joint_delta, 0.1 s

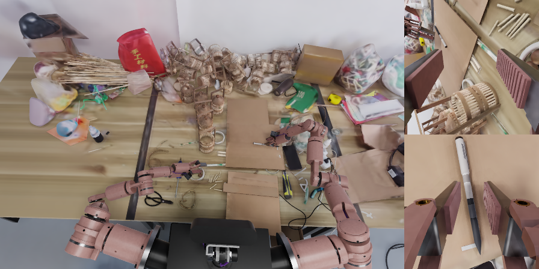R joints -40 73 108 -43 28 85 -84, 633 -304 67, 25 35 -90, 94 -30 15, 24. L joints -101 -72 143 -126 -10 53 73, 410 79 135, 38 -75 -55, -25 49 -84, 54. Camera -119 39 1267, 55 4 -84, 5 -100 -1

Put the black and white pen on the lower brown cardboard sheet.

R502506501540498462485499 L502498502500503504498501
